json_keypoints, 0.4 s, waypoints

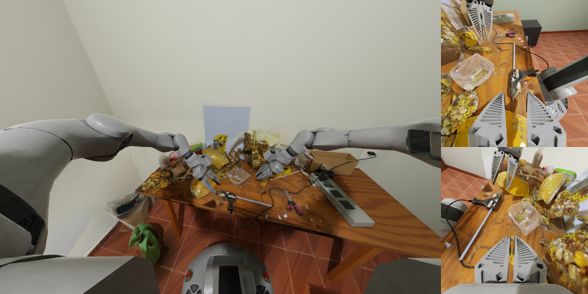R 443 -189 85, 17 51 -84, 98 -1 19, 10. L 386 66 59, -17 -58 -80, -96 28 0, 59. Base. Camera -121 26 623, 87 2 -50, 1 -100 -1
{"right": {"points": [422.0, -250.7, 186.2, 427.7, -189.0, 82.3, 457.4, -189.3, 88.2]}, "left": {"points": [406.8, 135.2, 155.3, 348.5, 77.1, 59.4, 424.4, 54.6, 59.5]}, "base": [0.0, 0.0, 0.000]}

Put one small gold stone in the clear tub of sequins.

{"right": {"points": [430.3, -198.9, 179.8, 457.8, -126.4, 87.4, 481.1, -136.6, 89.8]}, "left": {"points": [406.9, 135.2, 155.3, 348.1, 77.3, 59.4, 424.9, 54.5, 59.6]}}
